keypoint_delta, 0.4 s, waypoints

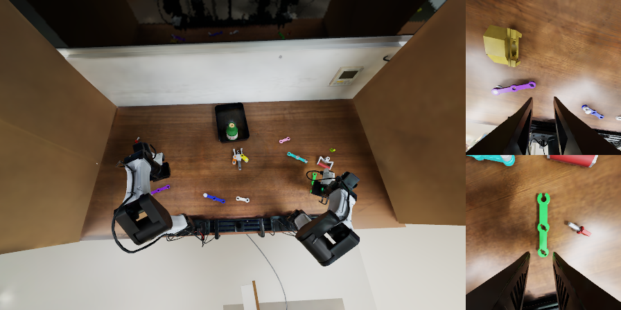R 419 853 148, 8 97 25, 95 0 -30, 34. L -345 798 202, 1 100 1, 95 -1 30, 31. Camera 910, -1 93 37, 100 1 0

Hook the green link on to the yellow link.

R505539511505501499496500503 L500500500496500499504500501
